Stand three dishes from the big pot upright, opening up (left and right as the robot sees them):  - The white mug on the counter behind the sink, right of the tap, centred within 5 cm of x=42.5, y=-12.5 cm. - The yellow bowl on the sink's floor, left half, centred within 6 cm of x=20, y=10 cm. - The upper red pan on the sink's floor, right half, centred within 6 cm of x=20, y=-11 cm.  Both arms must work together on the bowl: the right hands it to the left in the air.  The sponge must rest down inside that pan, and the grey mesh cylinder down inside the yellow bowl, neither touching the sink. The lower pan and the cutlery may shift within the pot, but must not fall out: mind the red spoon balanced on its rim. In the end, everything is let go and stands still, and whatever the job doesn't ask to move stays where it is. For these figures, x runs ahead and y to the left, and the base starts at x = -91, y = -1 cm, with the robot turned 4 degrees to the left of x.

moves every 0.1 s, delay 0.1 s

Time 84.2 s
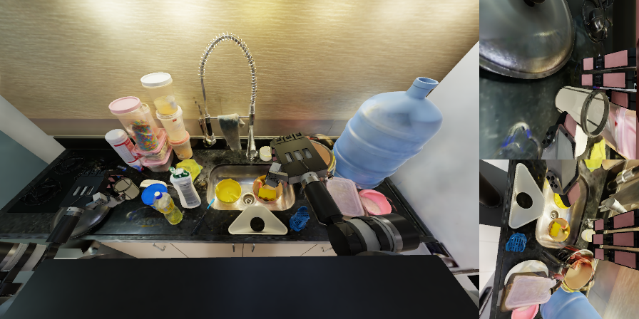C547 R537612340426550546562521576079e576645244 L358663345577531555563476426056e343632200 E500548

R500498500
hold
hold
L500493499
L500485499
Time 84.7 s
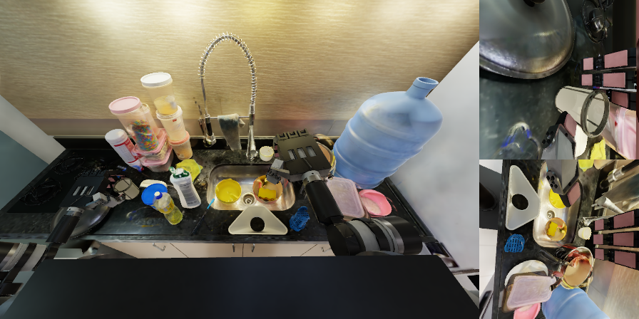C547 R537609340427548549563520575079e575644244 L358662345577531555563476426056e343632200 E500548

L500483499
L501483499
L501483499
L500484499
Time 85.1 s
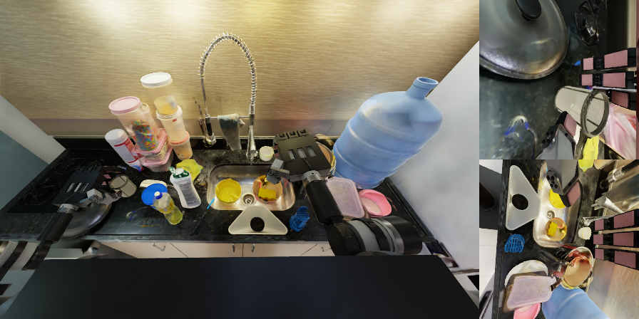C547 R537609340427548549563520575079e575644244 L358655345577531555563476426056e338628200 E500548

L500492499
hold
hold
hold
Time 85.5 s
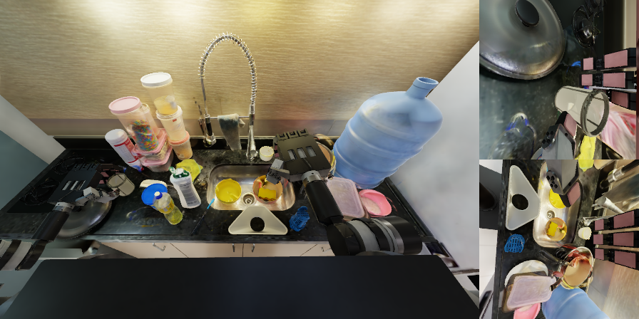C547 R537609340427548549563520575079e575644244 L358652345577532555563476426056e336626199 E500548

L511486495502501499500
L521472489504502497500
L530463487506504496500
L536456487507506496500
L540455491507506497500
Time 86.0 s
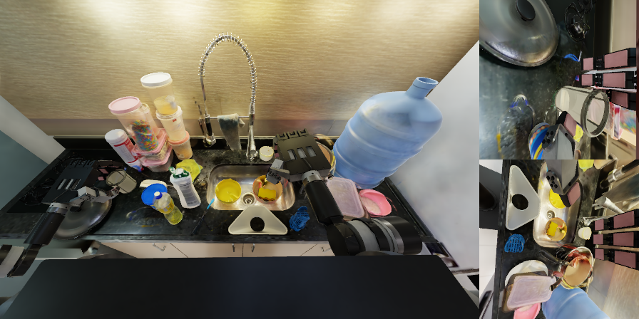C547 R537609340427548549563520575079e575644244 L368638340581524553558479421056e337625196 E500548

L542456496508506498500
L545457503508507498500
L547459508508508499500
L549461514508508501500
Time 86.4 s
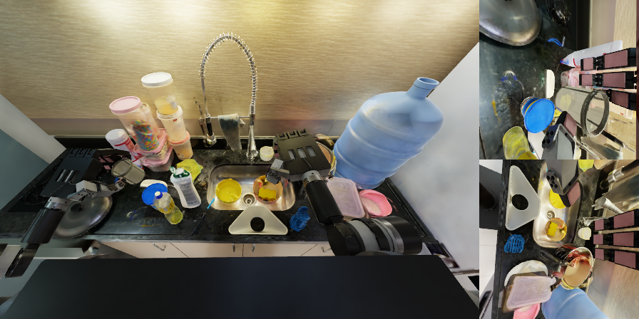C547 R537609340427548549563520575079e575644244 L387619340587516547549487414056e336628202 E500548

L549464518507507501500
L551465522507507501500
L553469524505507502500
L555472526504505504500
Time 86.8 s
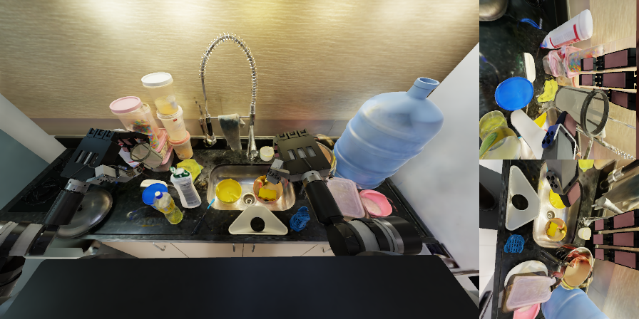C547 R537609340427548549563520575079e575644244 L409605349591514539540496409056e337635227 E500548

L555473527503503504500e534514579
L559479525500501504500
L560483524499499505500
L563493520497498506500
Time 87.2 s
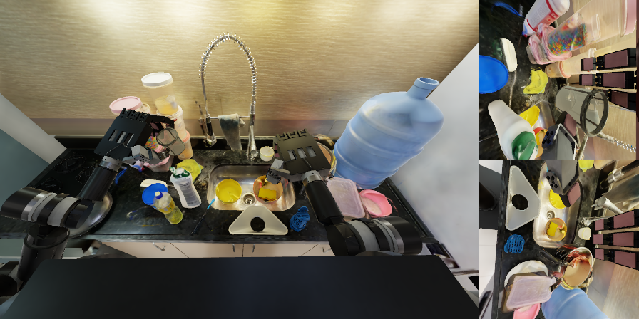C547 R537609340427548549563520575079e575644243 L432597361590522538539500408056e352640260 E500548

L564502517494496506500e570495558
L562514510493494506500e567492544
L559521506493493507500
L553534499492493506500
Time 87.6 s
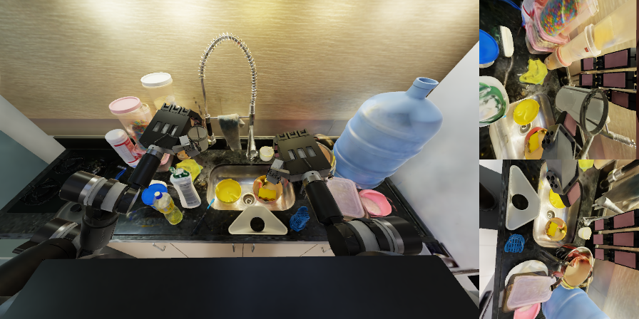C547 R537609340427548549563520575079e575644243 L458602368583535543547495412056e381639281 E500548

L549540493492494505500e548499501
L543547489492495505500e535497500
L536548491494495505500
L531554491494496504500
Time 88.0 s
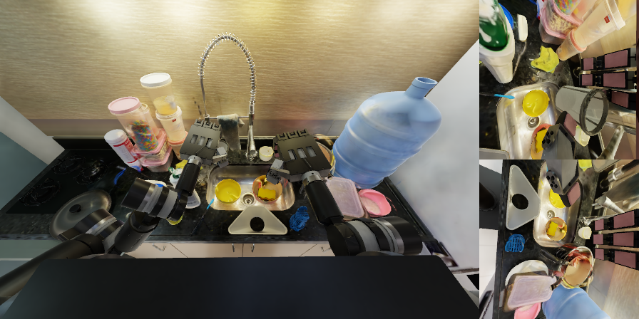C547 R537609340427548549563520575079e575644243 L477620366575547546557489418056e402639281 E500548

L526557490494496505500
L519560493494497505500e516503488
L515561496494498504500e510502491
L508562501495498505500
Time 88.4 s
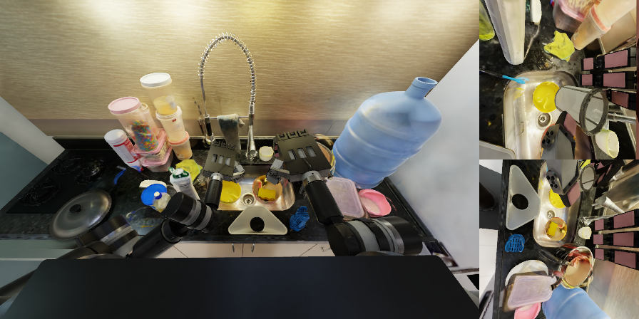C547 R537609340427548549563520575079e575644243 L488646363570555545562485423056e412642274 E500548

L504562503496499504500
L499562503497500503500
L497562504498501502500
L495553503e503507481
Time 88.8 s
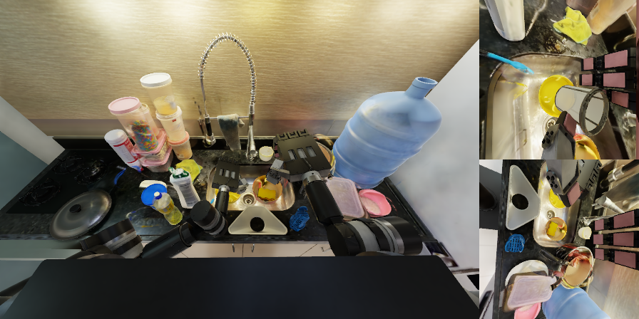C547 R537609340427548549563520575079e575644243 L489673365567560543563483424056e414643270 E500548

L494545501500501501500e506507479
L496536499
L497526500500501500500
L498518500
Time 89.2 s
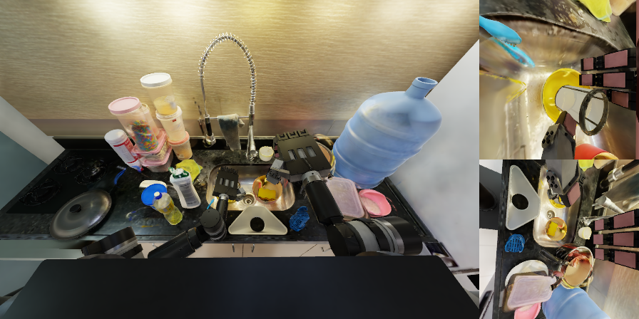C547 R537609340427548549563520575079e575644243 L488691365568560542562483423056e415645265 E500548

L498514500500500499500e506503486
L499515499e508503484
L497519497500501499500
L499510500501501500528
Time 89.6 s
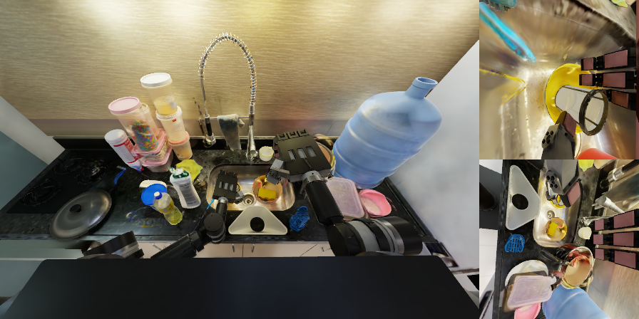C547 R537609340427548549563520575079e575644243 L487698365569559541561482423056e417646262 E500548

L499503500500500501528e503500497
L500500500500500500508
hold
hold
